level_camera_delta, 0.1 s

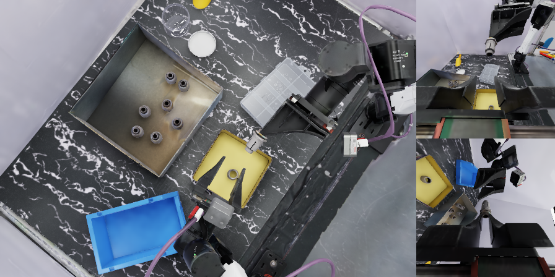R 123 674 107, -59 38 -71, -28 -93 -26, 18. L 51 736 40, 49 -13 86, 87 3 -49, 47. Camera 1027, 0 99 14, 100 0 0

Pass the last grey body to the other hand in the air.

R492500492502502491482 L512469506510501514501
